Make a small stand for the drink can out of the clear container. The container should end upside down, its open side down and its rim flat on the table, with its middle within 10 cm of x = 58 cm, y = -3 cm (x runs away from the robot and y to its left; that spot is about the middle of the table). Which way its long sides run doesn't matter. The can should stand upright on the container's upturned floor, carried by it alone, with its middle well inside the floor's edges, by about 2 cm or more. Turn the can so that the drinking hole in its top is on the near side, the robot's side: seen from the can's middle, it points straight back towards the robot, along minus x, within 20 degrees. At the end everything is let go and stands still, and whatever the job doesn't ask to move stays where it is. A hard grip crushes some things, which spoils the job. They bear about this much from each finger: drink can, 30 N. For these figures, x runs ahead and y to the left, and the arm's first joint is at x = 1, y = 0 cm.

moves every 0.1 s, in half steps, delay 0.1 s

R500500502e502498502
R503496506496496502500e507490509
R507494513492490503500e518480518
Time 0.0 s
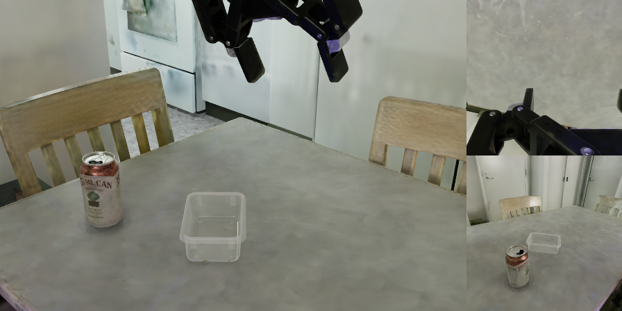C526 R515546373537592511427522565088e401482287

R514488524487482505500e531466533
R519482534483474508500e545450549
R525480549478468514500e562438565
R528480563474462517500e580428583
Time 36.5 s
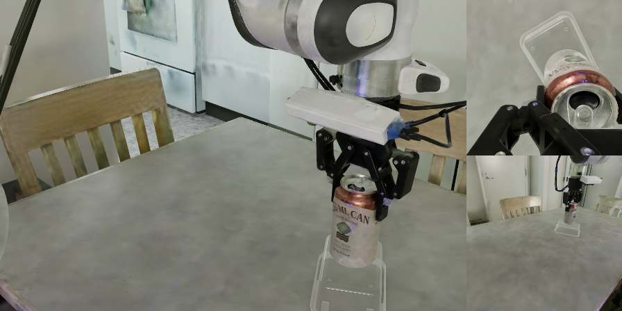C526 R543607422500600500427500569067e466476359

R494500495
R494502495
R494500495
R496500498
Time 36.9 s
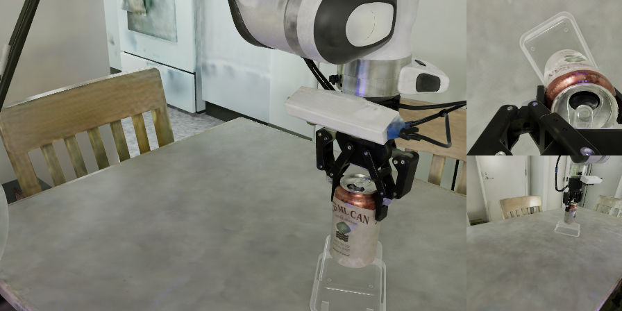C526 R543607422500600500427500569067e466476359

hold
hold
hold
hold
R500500500500500500521
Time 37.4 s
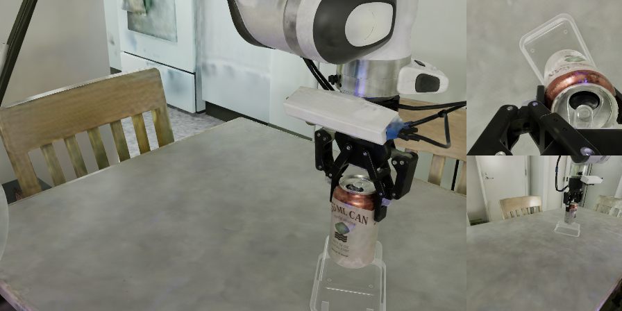C526 R542607421499600500427500569067e466476359

R500500500500500500521
R500500500500500498519
R500500500500500498508
hold
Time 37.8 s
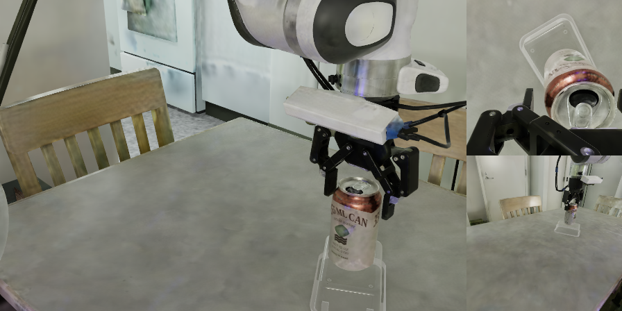C526 R542607421499600500427500569088e466476358

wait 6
R504480500
R504458500
R502418500
R500384498
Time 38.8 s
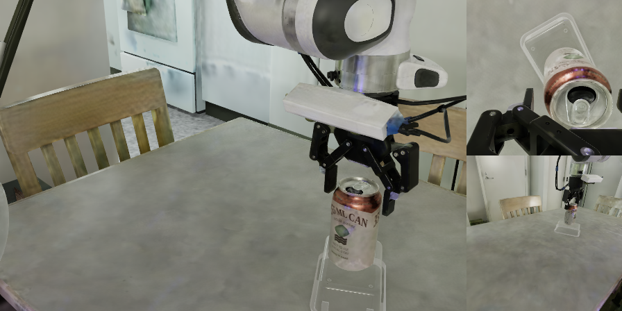C526 R542605422501600500426500568088e465475357

R496380496
R496388498498504504500
R496428498498504504500
R498464498496504504500
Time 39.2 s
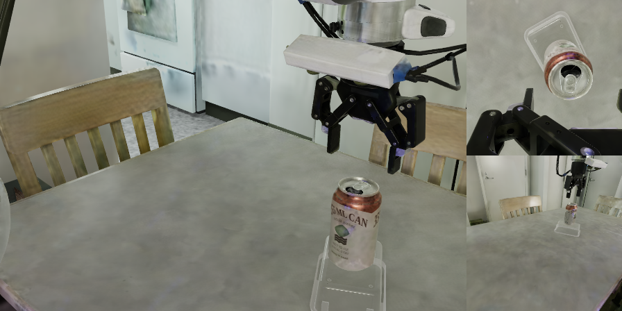C526 R542589422502600502426500567088e461471350

R500490498496504504500
R502502498494504503500
R504504500494504503500
R504504500494504503500
